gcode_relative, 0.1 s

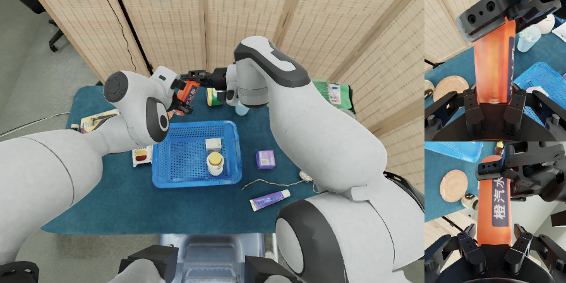R 691 140 277, 11 95 -30, -39 32 86, 73. L 623 159 224, 43 -24 -87, -48 -88 1, 52. Camera 244 1 858, 36 5 -93, 10 -99 -1

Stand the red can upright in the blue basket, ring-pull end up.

T1 G91 G1 X-0.2 Y-0.3 Z-0.4 A-0.2 B0.4 C-0.1 S52.0
T2 G91 G1 X0.0 Y0.0 Z0.0 A0.0 B0.0 C0.0 S52.1
